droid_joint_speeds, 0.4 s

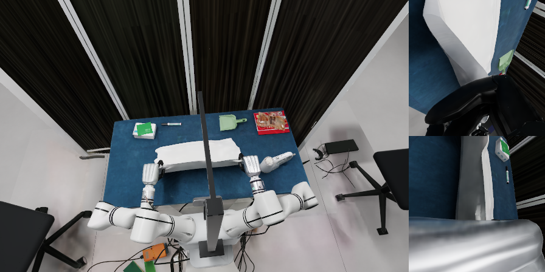R joints 16 -95 -5 -107 -86 100 -39, 338 -196 171, 49 63 -61, 77 1 64, 9, tips -18 98 105, -36 112 135, -42 82 97, -58 80 89, -63 82 58. L joints -18 -90 7 -104 85 102 31, 335 210 174, 51 -61 -61, 77 0 64, 9, tips 5 95 113, 22 106 139, 29 81 92, 42 77 76, 60 72 74. Camera -182 18 1334, 51 -3 -86, -8 -100 -2

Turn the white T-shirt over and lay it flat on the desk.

[-0.40, -0.38, -0.34, 0.58, -0.31, 0.23, 0.12, 1.00, 0.000, 0.000, 0.000, 0.000, 0.000, 0.000, 0.000, 0.000, 0.000, 0.000, 0.000, 0.000, 0.000, 0.000, 0.000, 0.44, -0.41, 0.31, 0.55, 0.33, 0.23, -0.02, 1.00, 0.000, 0.000, 0.000, 0.000, 0.000, 0.000, 0.000, 0.000, 0.000, 0.000, 0.000, 0.000, 0.000, 0.000, 0.000]
